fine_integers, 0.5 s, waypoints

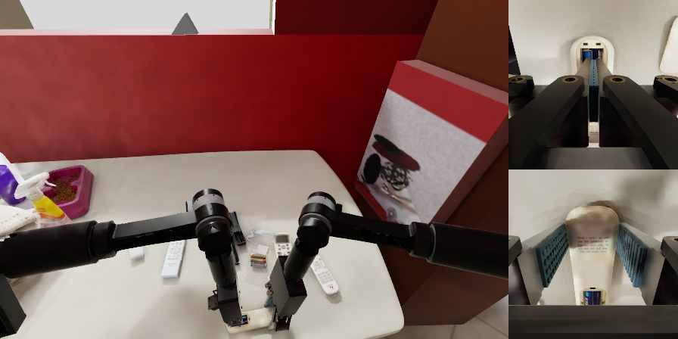R 361 -43 19, -4 18 -98, -99 -17 1, 43. L 346 49 40, 0 -5 -100, 99 17 -1, 0. Base. Camera 108 1 730, 77 0 -64, 0 -100 0
36055,-4266,1851,-23075,19467,2205,4309,34607,4936,3969,20035,23751,-617,0,0,0,0

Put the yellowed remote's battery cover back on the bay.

36026,-4289,1867,-23027,19420,2234,0,42410,8131,7369,20409,24107,257,4444,0,0,-7
